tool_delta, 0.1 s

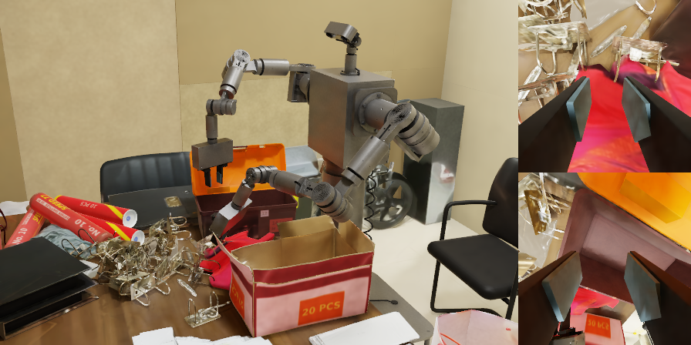R -167 727 1900, 1 100 -1, 77 0 64, 42. L -135 830 1644, -41 87 25, 46 -4 89, 31. Camera 934, 0 34 94, 100 0 0

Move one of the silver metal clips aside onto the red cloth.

R502502500499499500498 L488469498511501486499
